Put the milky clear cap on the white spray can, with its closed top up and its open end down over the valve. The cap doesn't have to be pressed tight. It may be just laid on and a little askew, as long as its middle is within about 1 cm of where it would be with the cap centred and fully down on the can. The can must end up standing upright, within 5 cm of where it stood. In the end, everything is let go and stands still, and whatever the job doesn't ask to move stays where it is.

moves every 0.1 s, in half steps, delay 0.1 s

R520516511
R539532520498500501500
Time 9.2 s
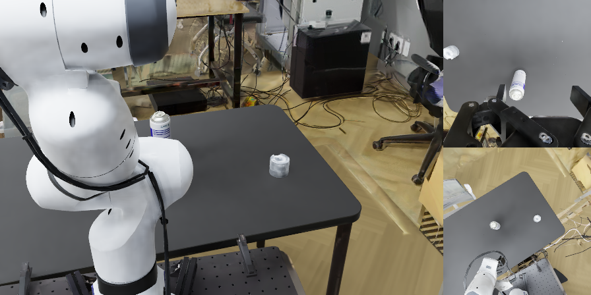C533 R451608497508598518403512479087e462537366

R561548531496500501500
R576560539
R579560542496498501500
R579560542
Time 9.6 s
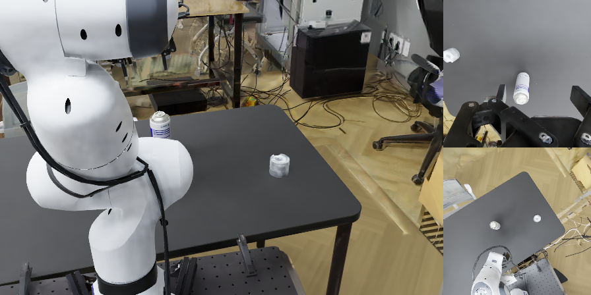C533 R457614500507598516403510480087e462535371

R579558542496498499500
R579558542
R579558544498498499500
R580558546498498499500
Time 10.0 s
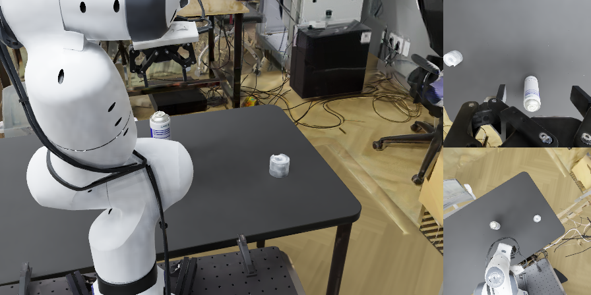C533 R469624506505599514402508480087e462532380

R580556546496498499500
R582554547
R583554549496498499500
R581554550
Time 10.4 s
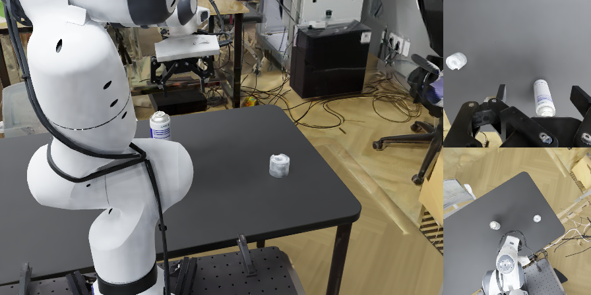C533 R478632510505599512402507480087e462530389

R581556550496498499500
R579558550
R577558551497498503500
R575558551
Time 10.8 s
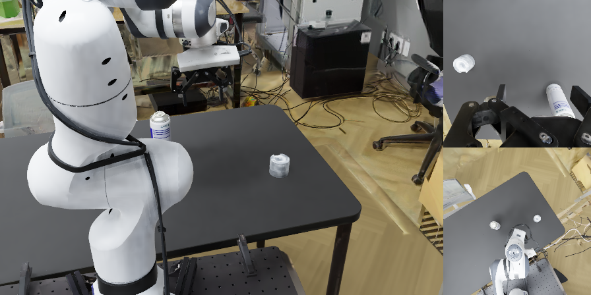C533 R489641515505599509402507480087e463530401

R577558553497498503500
R577558553
R577560553497498503500
R577562553497498503500
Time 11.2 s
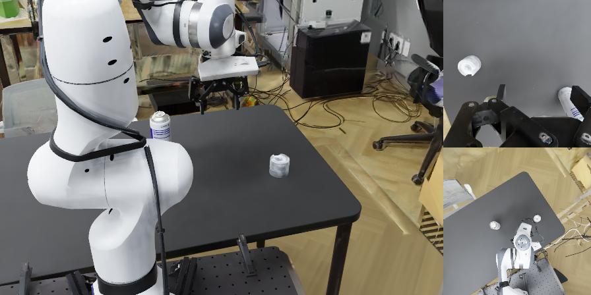C533 R500651521503600507402505479087e464531417

R577562553496500501500
R579562552496500501500
R577562553
R577562553496498501500
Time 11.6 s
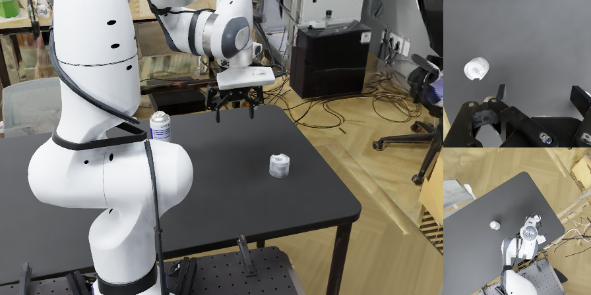C533 R510660526502600504402503480087e465536430

R579564552
R577566553499498502500
R576566553499498502500
R574568554499498502500
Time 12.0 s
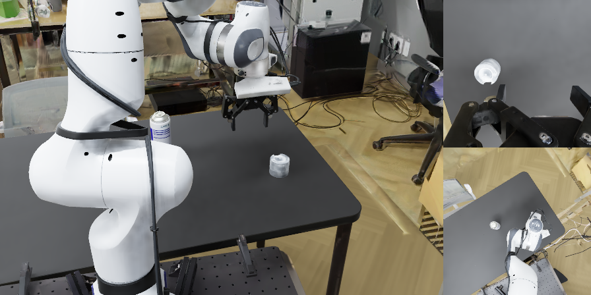C533 R519668531502600502402502480087e467541441

R572568554497498503500
R569570553
R567572552
R559570548
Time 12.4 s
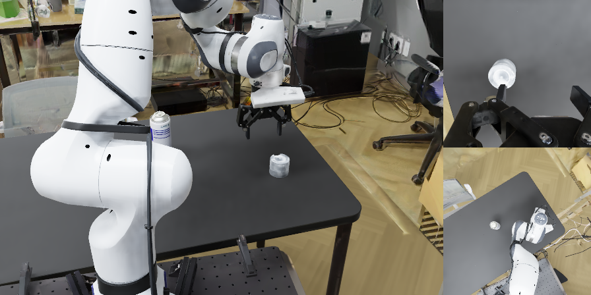C533 R530678536502600501402502480087e472550452

R552562543499498504500
R544552537
R532542532
R522534527500500506500
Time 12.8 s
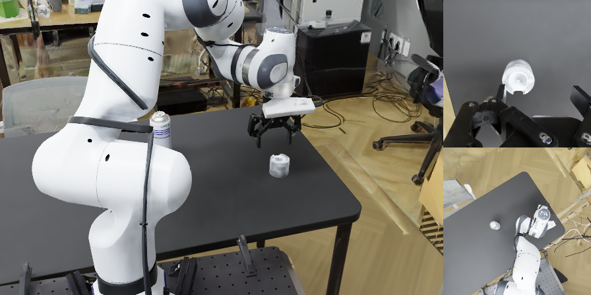C533 R538689540503600499402502479087e476559460

R515528523502500506500
R512522520502500506500
R509518516502498506500
R508516514502498506500
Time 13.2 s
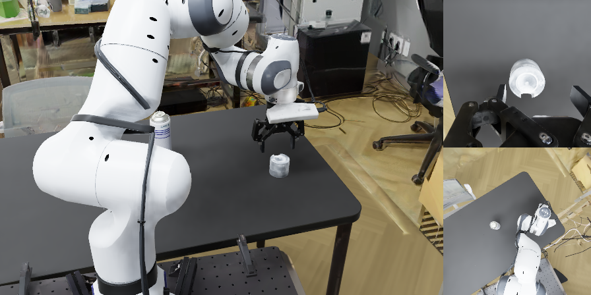C533 R540693542502600499402502480087e478563463

R508514514502498506500
R508514512
R506512513
R503506510
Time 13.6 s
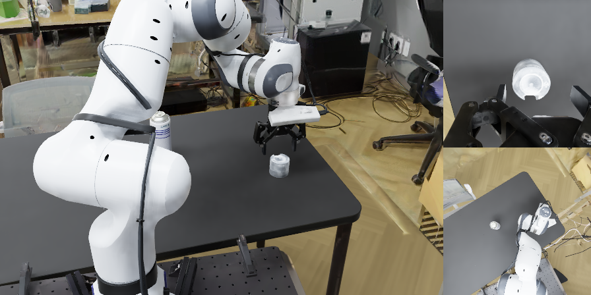C533 R541696543502600499402502479087e480565464

R501502510
R498498509
R498498509
R498498507
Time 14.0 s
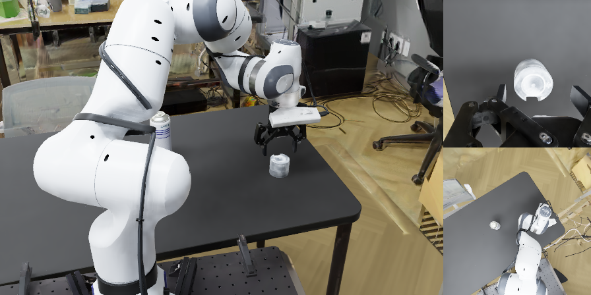C533 R542696543502600499402502479087e480566465

R499498504
hold
hold
hold
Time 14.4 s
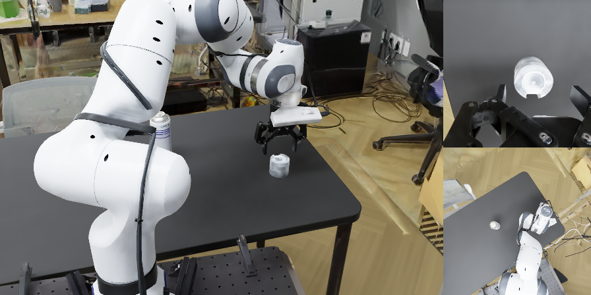C533 R542696544500600500402500479087e481566465

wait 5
R502508501
R507518502
R507530504
R507538504
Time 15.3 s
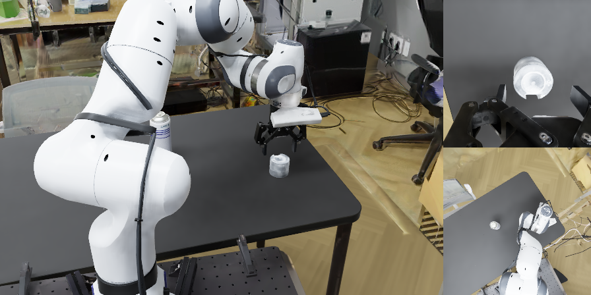C533 R541697544499600499402499479087e481567465

R505540505
R506530507
R507524509
R509520510
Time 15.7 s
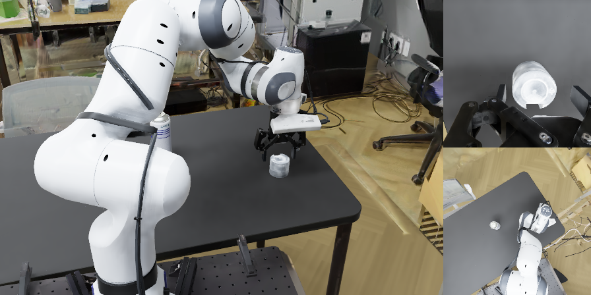C533 R541702543498600498402498479087e482570467

R509520510
R509520510
R509520508
R509520508
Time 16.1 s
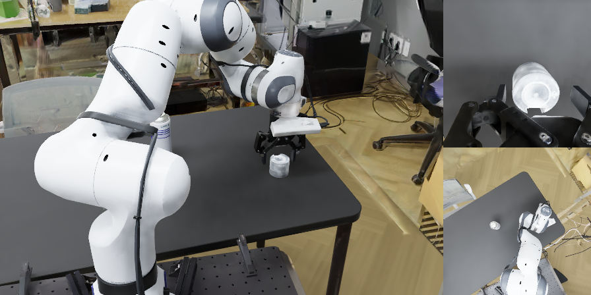C533 R541705543498600498402498479087e483572468

R509514508
R509508508
R509504510505500496500
R509502510505500496500
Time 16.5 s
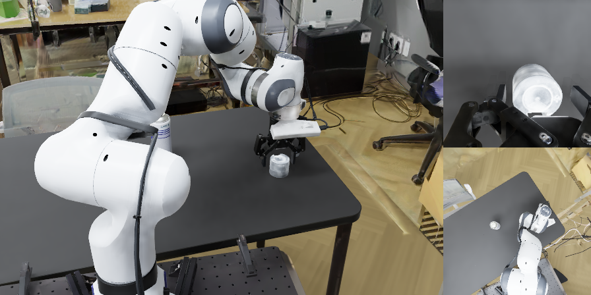C533 R541707543498600498402498479087e483573468

R506502507
R503502503
hold
hold
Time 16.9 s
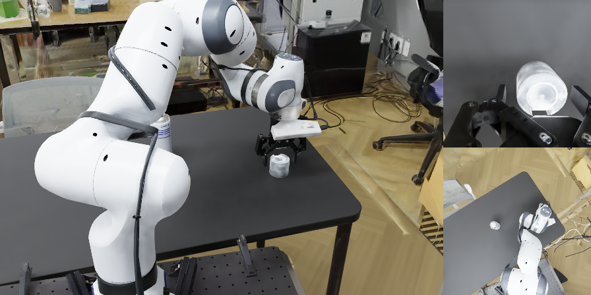C533 R542707545500600500402500479087e483573468

hold
hold
R499500498500500500460
R499500498500500500460
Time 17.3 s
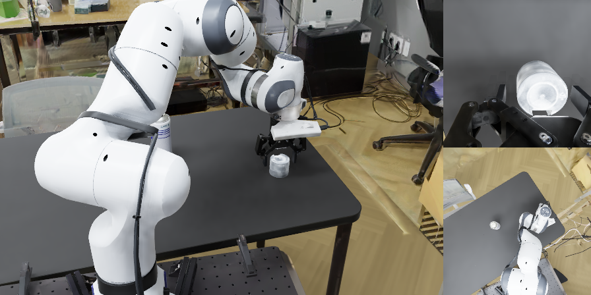C533 R542707545500600500402500479086e483573468

R499500498500500500460
R499500496500500500460
R499500496500500500460
R499500496500500500460
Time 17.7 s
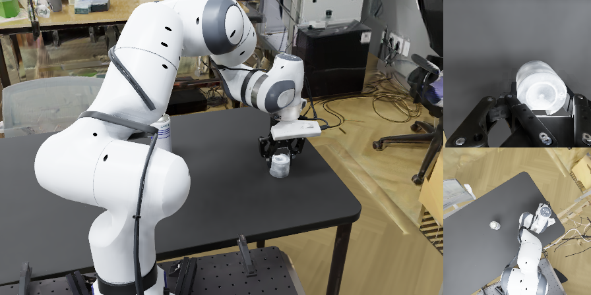C533 R542707545500600500402500479058e483573468

R499500496500500500460
R499500496500500500460
hold
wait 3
R493474498
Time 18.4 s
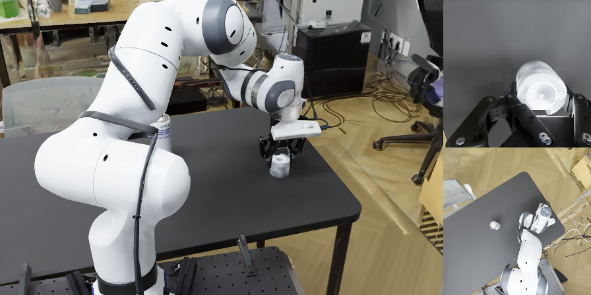C533 R542707545500600500402500479058e483573468

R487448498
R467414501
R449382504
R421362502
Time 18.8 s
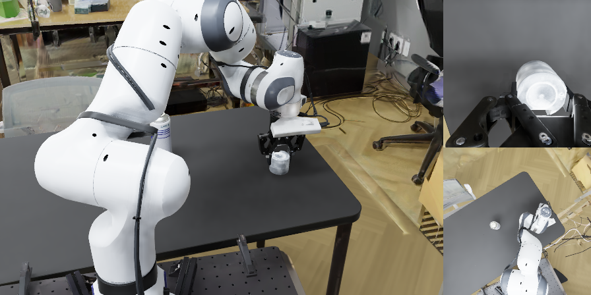C533 R541702546500600502402500479058e482570467

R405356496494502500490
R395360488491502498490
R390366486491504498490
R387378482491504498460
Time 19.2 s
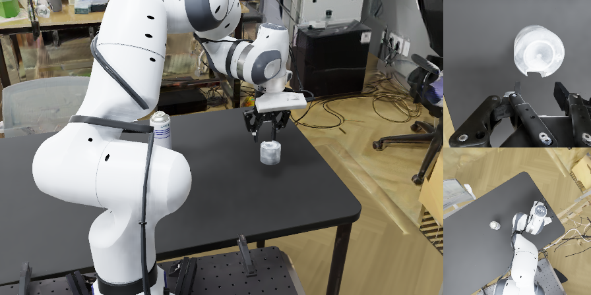C533 R528684550499600504403500477045e475559460

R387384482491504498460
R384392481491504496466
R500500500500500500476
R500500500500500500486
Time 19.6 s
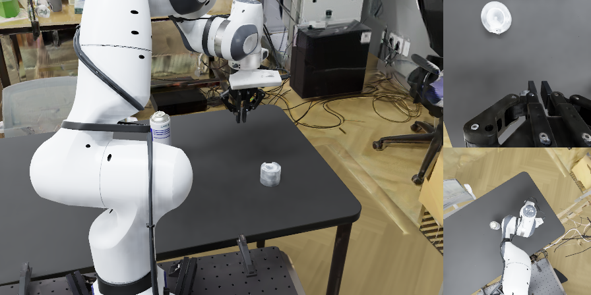C533 R511670551498600504403499477009e468550454

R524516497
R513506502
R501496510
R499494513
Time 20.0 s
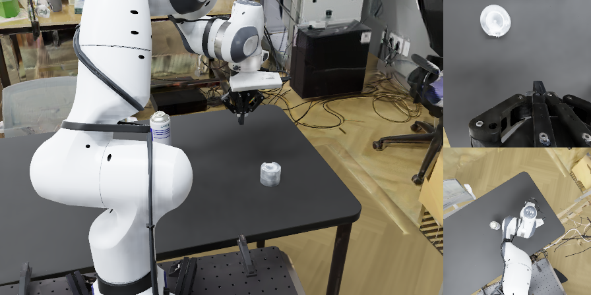C533 R513672549498600503403499477000e468549453

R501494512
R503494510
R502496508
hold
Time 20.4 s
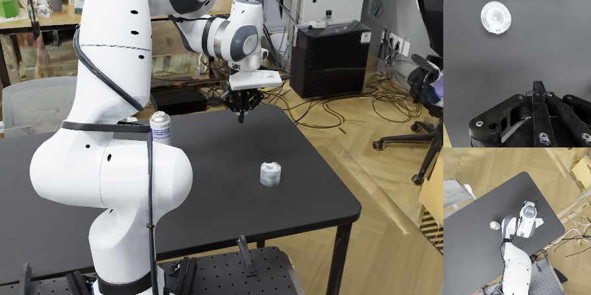C533 R512671551498600504403499476000e468549453

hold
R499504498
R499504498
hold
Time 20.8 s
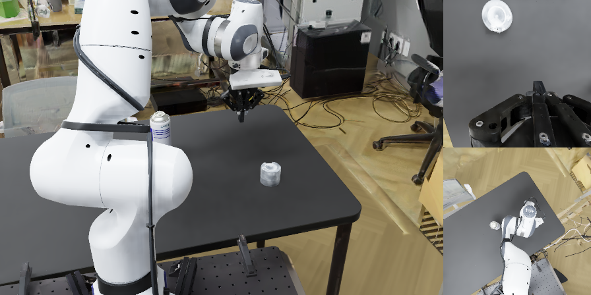C533 R513671551499600504403500476000e468550453

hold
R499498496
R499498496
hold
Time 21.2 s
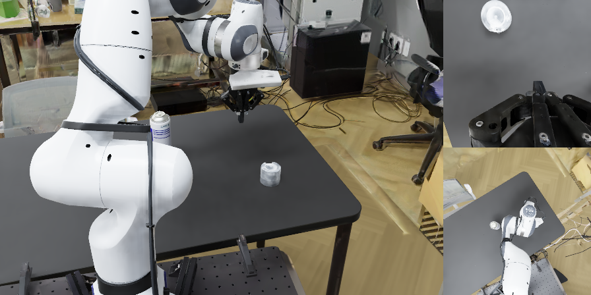C533 R512671551498600504403499477000e468550454

hold
hold
R522514483500500500540
R541528468498500499540
R559542452498500499540
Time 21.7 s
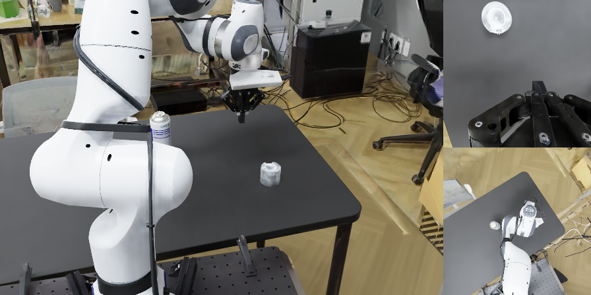C533 R514672550499600503402499478012e469550454

R570552445498498499540
R573554444499496498540
R554540462504496499540
R549544467504494499540
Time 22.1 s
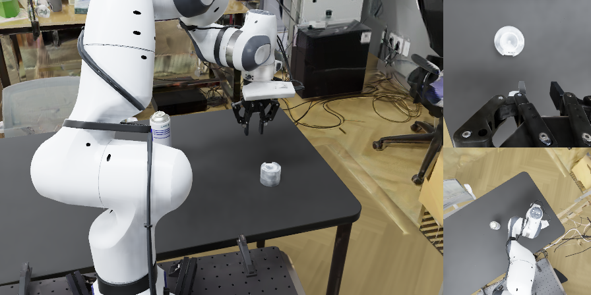C533 R523678542499600499402499479044e471552455

R545546468504494499538
R547550468504494499530
R546550470504496499520
R534536480506496498511
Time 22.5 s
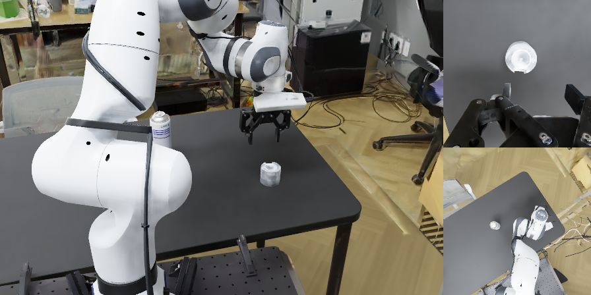C533 R530683537499600498402499479080e474553456

R522534490506494498500
R513534494506494498500
R510534497506494498500
R510534497506496498500
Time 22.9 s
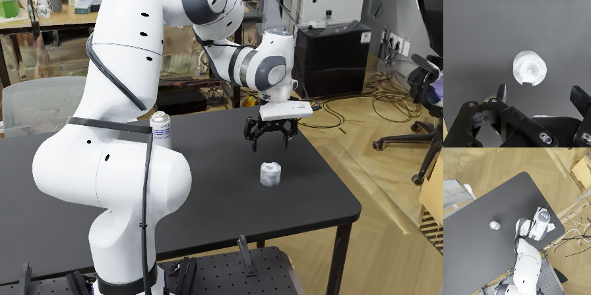C533 R533688534499600497402499479087e476556458

R510530497506496498500
R510528497506496498500
R508526500506494500500
R508526500506494500500
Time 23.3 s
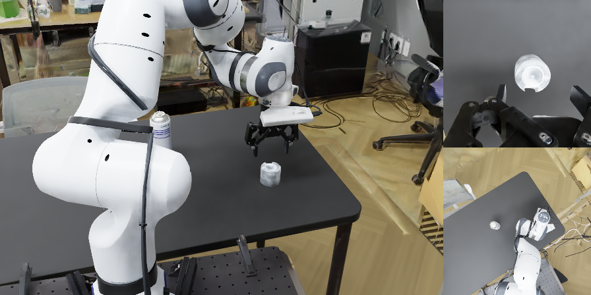C533 R534692533500600497402499479087e476557459

R506522500506496500500
R505516503508496500500
R504512505508496500500
R504508505508494500500
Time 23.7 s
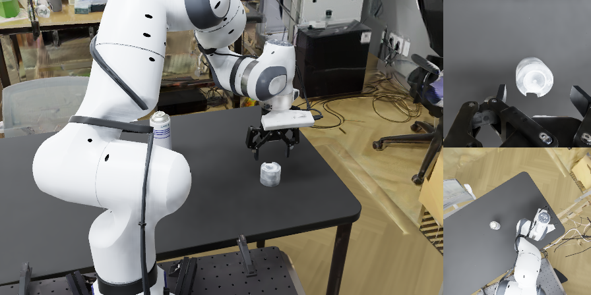C533 R535694533500600497402499479087e477558460

R502508506506494500500
R501506504506496500500
R501506502504496501500
R502504499
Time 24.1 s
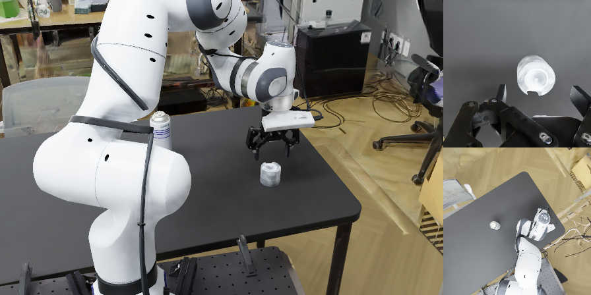C533 R535695534500600499403500478087e478558459

hold
hold
hold
hold
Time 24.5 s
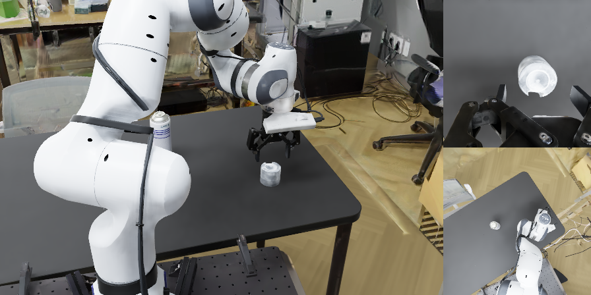C533 R535695534500600500403500477087e479558459

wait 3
R498510499
R498520501
R498534501
R501542502
R502544501
R505536503
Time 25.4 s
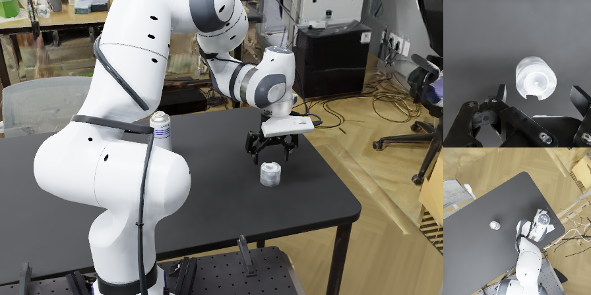C533 R534698533500600500403500477087e479560460

R507530504
R508524506
R506522507
R507522509
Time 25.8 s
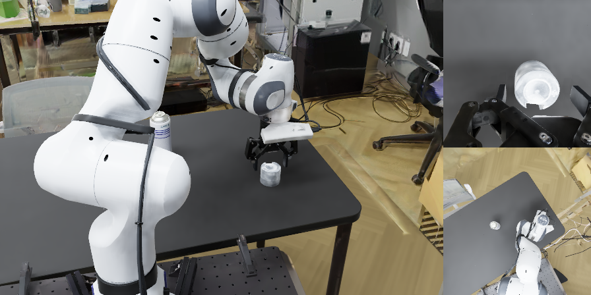C533 R534703533500600499403500477087e480562462

R507522509
R507524510
R507518510
R507514510
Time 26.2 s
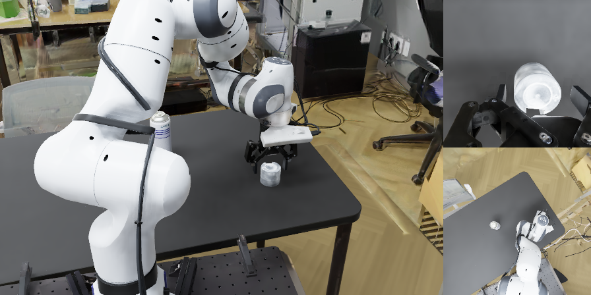C533 R534705532500600499403500477087e480563462

R507510510
R507506510
R507506510
R507506510
R507506509
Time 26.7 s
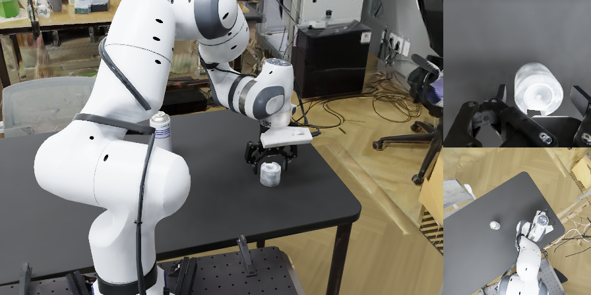C533 R534706533500600499403500477087e480564463

R504506505
R503504503
hold
hold
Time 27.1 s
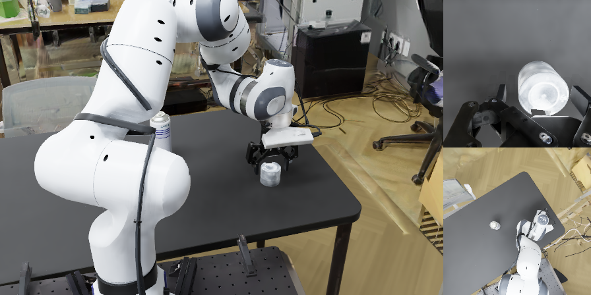C533 R535707534500600500403500477087e481565464

hold
R497496497
R497498497
R497498497
R497498497
R497498497
R497498497
R495498491
R494500485
R493500483
R494500485
R495498489
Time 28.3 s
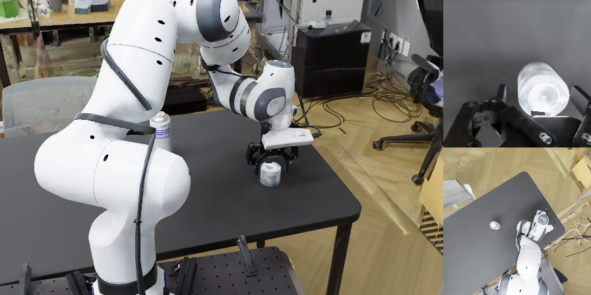C533 R535707533500600499403500477087e481565464

R495496491
R496494493
R496494493
R496494495
R497492497
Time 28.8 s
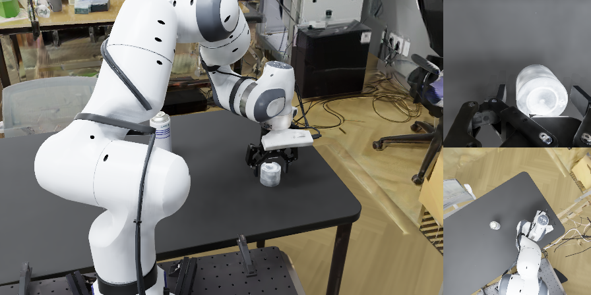C533 R535708532500600499403499477087e481565464

R499494498
R500494500
hold
hold
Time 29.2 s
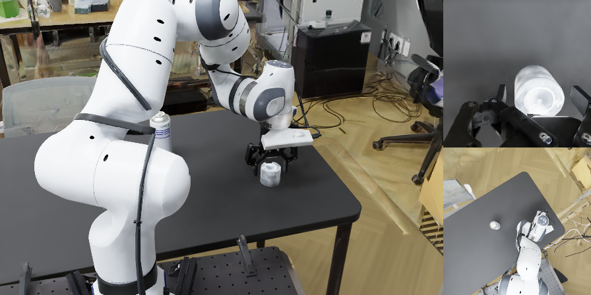C533 R534706532499600499403499477087e481564463

hold
hold
hold
hold
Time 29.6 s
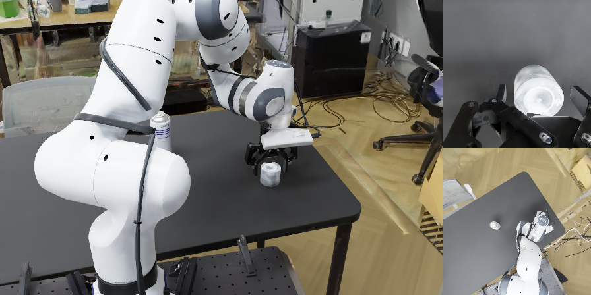C533 R534706532500600500403500477087e481564463

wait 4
R502502499500500500460
R502502499500500500460
R500502500500500500460
R500502500500500500460
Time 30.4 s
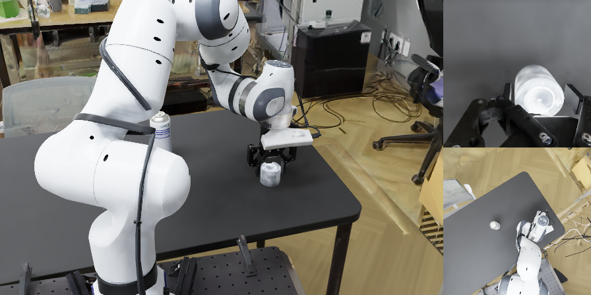C533 R535706532500600500403500477069e481564463

R500502500500500500460
R500502500500500500460
R500504500500500500460
R500504500500500500460
